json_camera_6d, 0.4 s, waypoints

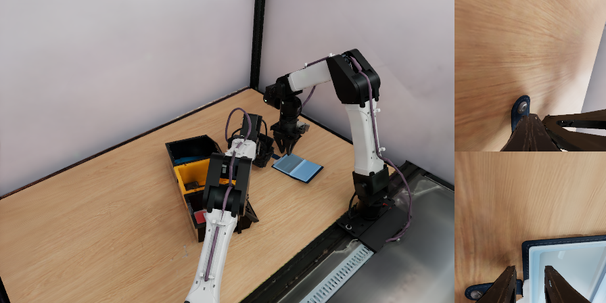R 201 -2 1211, 2 86 51, 76 32 -57, 22. L 145 2 1207, 49 9 87, 39 -91 -12, 0. Camera 796, 0 -77 -64
{"right": {"position": [0.201, -0.002, 1.211], "rotation": [0.654, -0.397, 0.644, 0.756, 0.322, -0.570], "gripper": 0.022}, "left": {"position": [0.145, 0.002, 1.207], "rotation": [-0.780, -0.395, 0.485, 0.385, -0.914, -0.124], "gripper": 0.000}}

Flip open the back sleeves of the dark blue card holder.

{"right": {"position": [0.203, 0.005, 1.213], "rotation": [0.651, -0.394, 0.649, 0.759, 0.303, -0.577], "gripper": 0.021}, "left": {"position": [0.147, 0.036, 1.221], "rotation": [-0.769, -0.406, 0.495, 0.400, -0.908, -0.124], "gripper": 0.000}}
